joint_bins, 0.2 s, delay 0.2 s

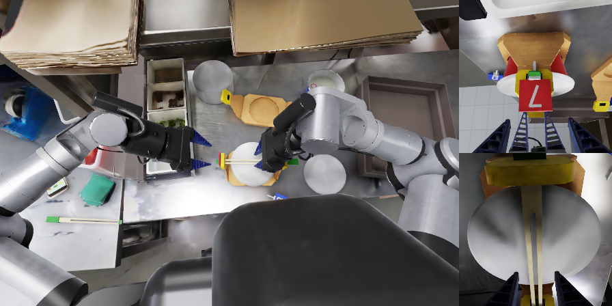R joints -59 -55 41 -121 -81 87 79, 313 -72 161, 2 26 -97, -99 12 1, 35. L joints -62 76 -58 -106 127 55 -23, 335 75 196, -8 -69 -72, 99 -11 0, 56. Camera 136 33 819, 30 -3 -95, -11 -99 0

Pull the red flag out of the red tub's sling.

153 96 107 119 112 117 102 107 128 128 128 128 128 128 128 138
